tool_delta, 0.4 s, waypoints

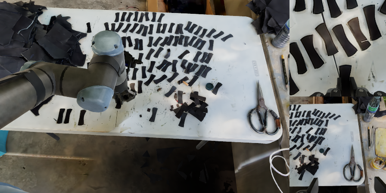R 373 340 210, 3 87 49, 100 0 -6, 88. L -93 719 332, 0 100 -4, 96 -1 -29, 17. Camera 753, 0 90 44, 100 0 0

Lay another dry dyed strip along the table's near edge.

L413365501500500472483
